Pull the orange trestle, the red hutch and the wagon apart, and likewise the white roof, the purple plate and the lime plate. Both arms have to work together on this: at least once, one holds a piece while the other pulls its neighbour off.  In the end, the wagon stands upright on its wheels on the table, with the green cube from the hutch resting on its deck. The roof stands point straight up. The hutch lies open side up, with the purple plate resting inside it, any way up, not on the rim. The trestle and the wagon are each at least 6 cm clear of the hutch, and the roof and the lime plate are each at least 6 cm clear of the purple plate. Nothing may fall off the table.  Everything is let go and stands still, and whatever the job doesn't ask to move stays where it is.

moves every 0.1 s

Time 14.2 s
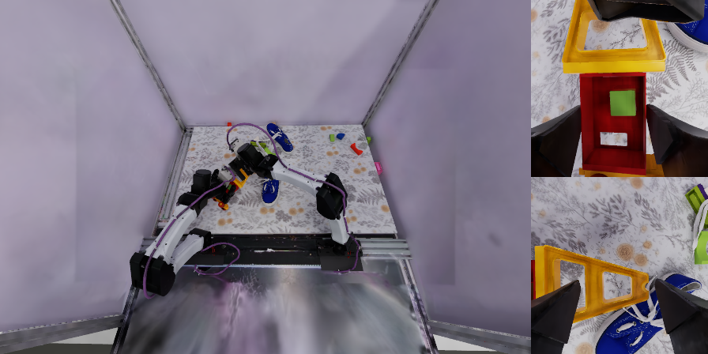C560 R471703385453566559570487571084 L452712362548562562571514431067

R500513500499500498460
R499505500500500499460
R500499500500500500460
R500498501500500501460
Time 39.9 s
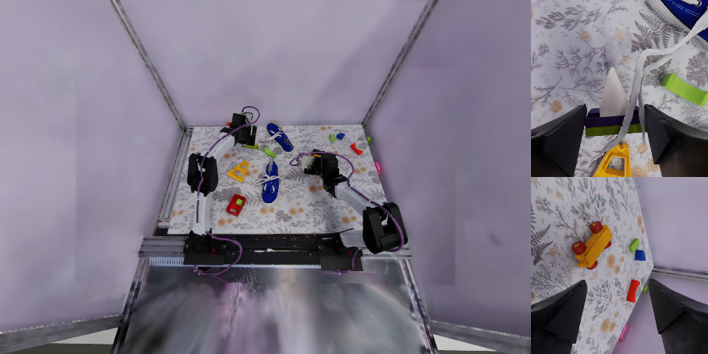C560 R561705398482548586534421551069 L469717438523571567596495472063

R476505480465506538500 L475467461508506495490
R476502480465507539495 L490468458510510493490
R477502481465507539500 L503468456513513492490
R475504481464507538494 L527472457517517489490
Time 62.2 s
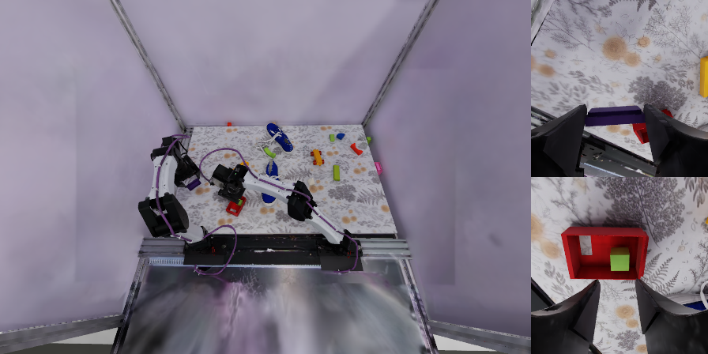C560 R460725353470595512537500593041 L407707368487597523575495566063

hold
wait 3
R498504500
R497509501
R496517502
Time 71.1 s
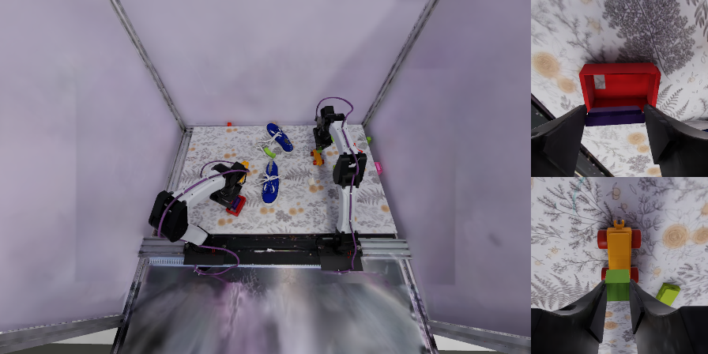C560 R569722426496595532599501512024 L454725350474596511541501591063

R502522500 L504517504
R502520501 L503518505
R502515503 L504517505
R502514502 L504517506
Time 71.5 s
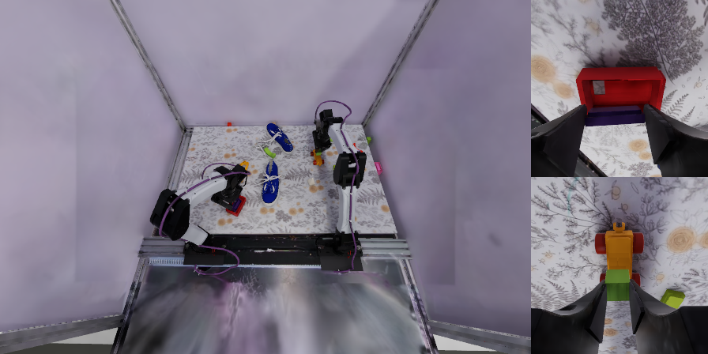C560 R569726425496595532599501512024 L454729350474596510542501591063

R503514501 L504517506
R503514500 L503517505
R502512500 L503515505
R502511500 L503512505
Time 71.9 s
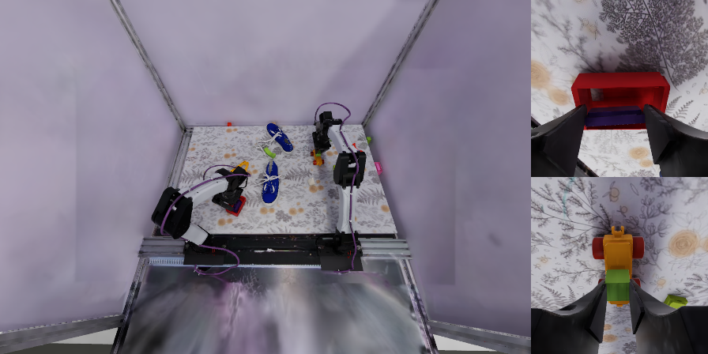C560 R569729426496595532599501511024 L454733350474596511542501591063

R502508499 L503509505
R502507499 L503506505
R502506498 L502505504
R502505498 L502505503
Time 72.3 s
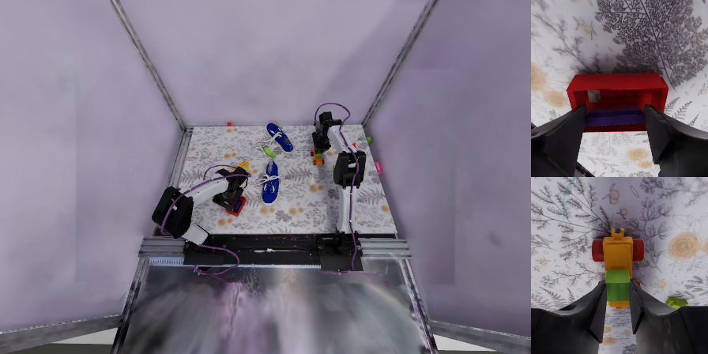C560 R569730426496594533599501511024 L454734350475596511542500591063

R502505498 L502505503
R502505497 L501504502
R502505498500500499524 L501502502500500500514
R501503499500500499524 L500500501500500500506
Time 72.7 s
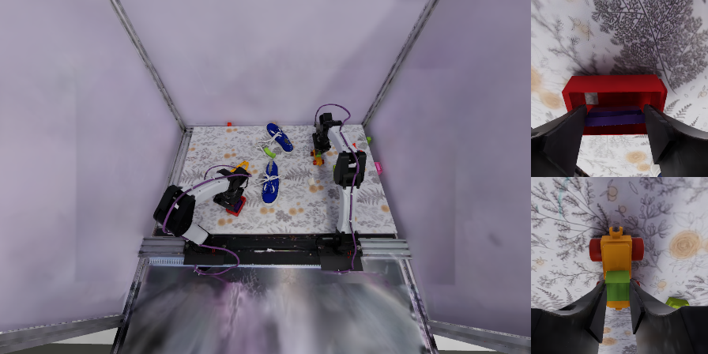C560 R570731425496595532599500511035 L455735351474596511541500591068

R500501501501499499523 L500500500500500500505
hold
hold
hold
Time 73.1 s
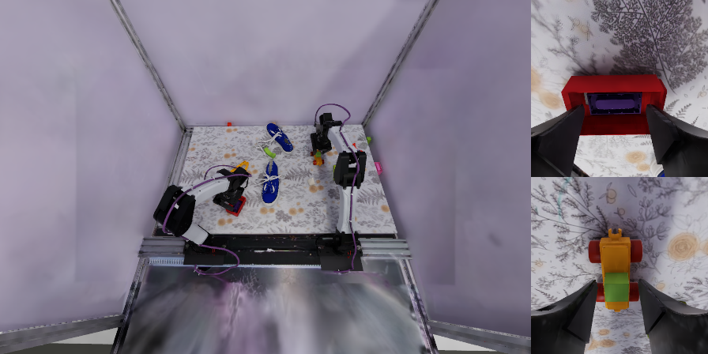C560 R570731426496594533599500512047 L455735351475596511541500591069

R499501498
R499497498 L500496500
R499492498 L500492500
R499479499 L500480500
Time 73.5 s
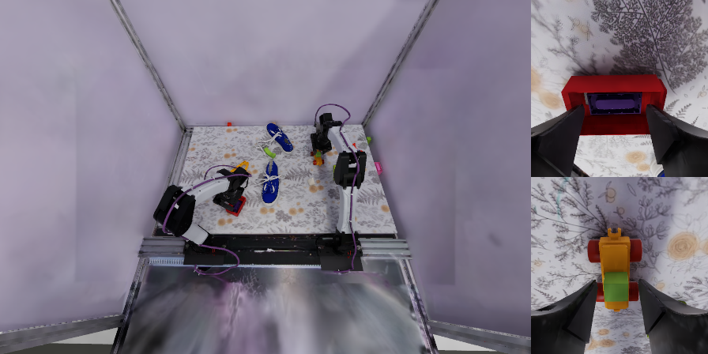C560 R570731425497594533599500512047 L455735351474596511541501591069

R499467498501500501500 L500469500
R499454493506500501500 L501456501
R500449486511500501500 L500449500
R500450480513500502500 L498448497
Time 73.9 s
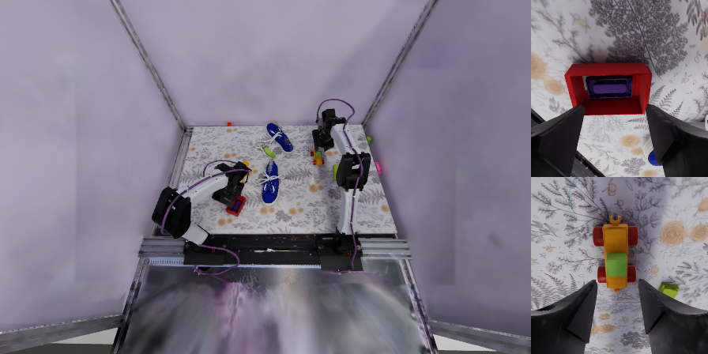C560 R570719422496593538599499512047 L456725353475596512541499591069

R500454483516500502500 L496451494
R499469495514500502500 L495461492
R499485500510500501500 L494470492
R499498505506500501500 L494480492
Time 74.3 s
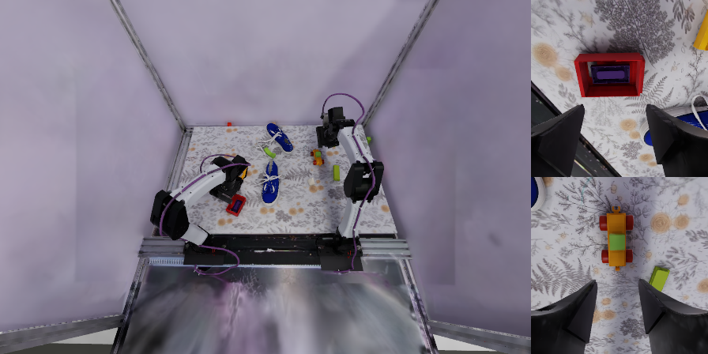C560 R570706418495586550599498512047 L456716352475596511541500591069

R499507505 L496486494
R499507505 L497488496
R499503506 L498489498
R499501506 L499489499
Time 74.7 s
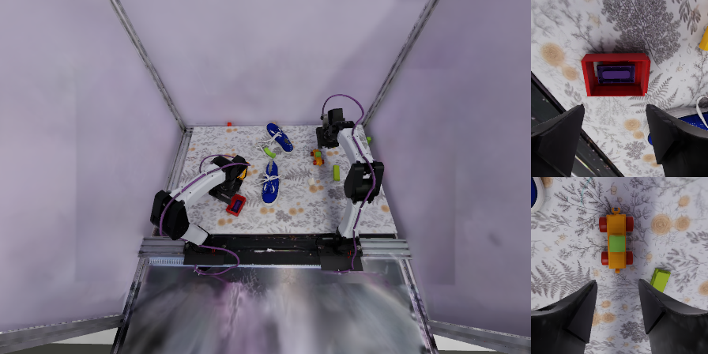C560 R570708418495586551599498512047 L455715351474596510541502591069

R499502504 L499489499
R499502504 L500490499
R499503503 L500493499
R499503502 L500497499
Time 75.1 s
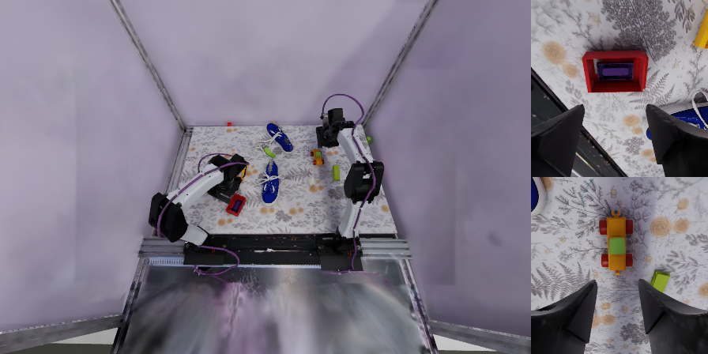C560 R570707418495585552599498512047 L455713351475596511541500591069

R499503501
R499503501
R499503501
R499503501
R499503501
R499503501
R499503501
R500503501
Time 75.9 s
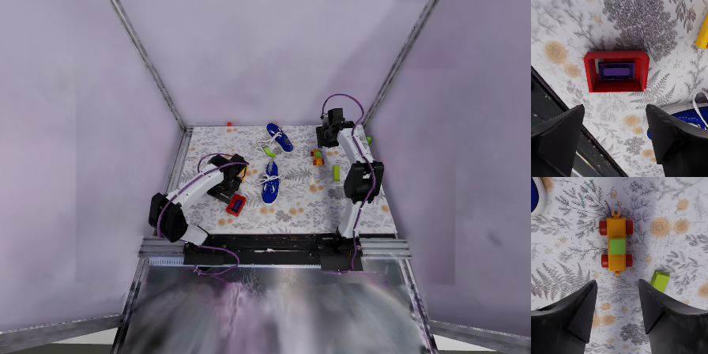C560 R570707419495585552599498512047 L455712351474596511541501591069

R500503501
R500501501
hold
hold
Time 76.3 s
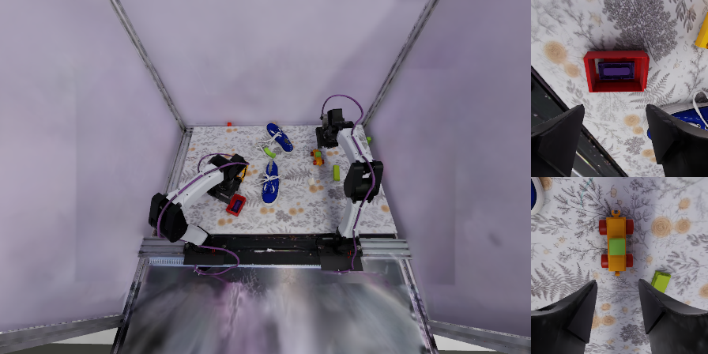C560 R570708419495586552599498512047 L455712351474596511541501591069

R500498500
hold
hold
hold
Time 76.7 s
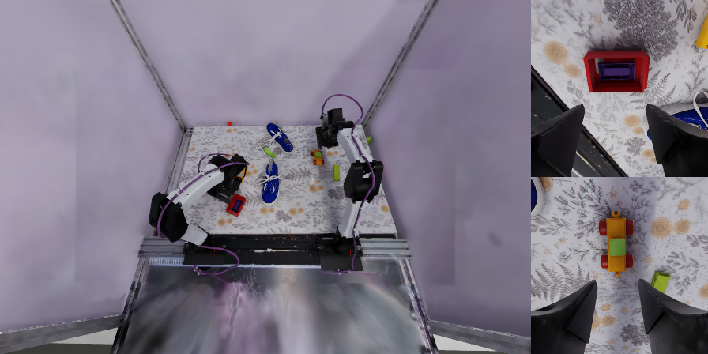C560 R570708419495585552599498512047 L455713351474596511541501591069

hold
hold
hold
hold
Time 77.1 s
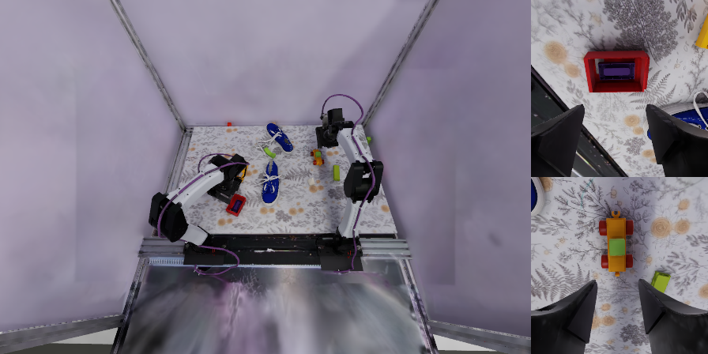C560 R570708419495585552599498512047 L455713351474596511541501591069

hold
hold
hold
hold
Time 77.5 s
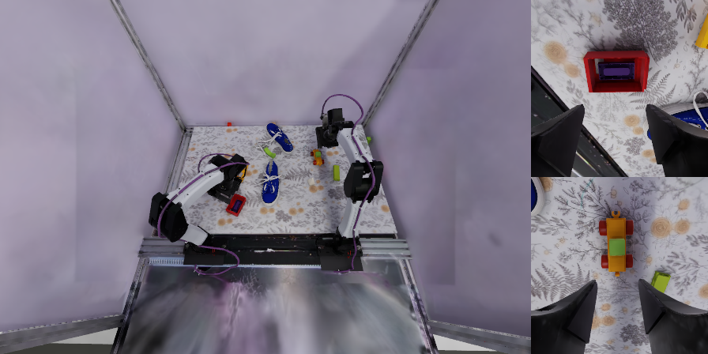C560 R570708419495585552599498512047 L455713351474596511541501591069

done
